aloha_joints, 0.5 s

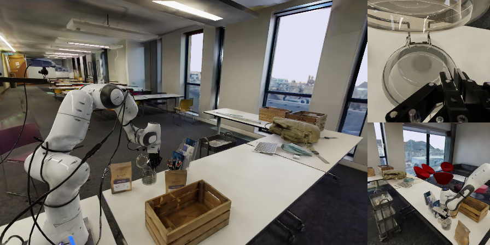R joints 32 28 -5 -119 5 147 103, 525 262 74, -1 0 -100, 98 18 -1, 11. Camera 14 -739 717, 58 77 -26, 80 -59 3
[0.558, 0.480, -0.094, -2.080, 0.089, 2.561, 1.796, 0.13]

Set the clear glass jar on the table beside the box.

[0.559, 0.505, -0.091, -2.058, 0.098, 2.569, 1.805, 0.00]
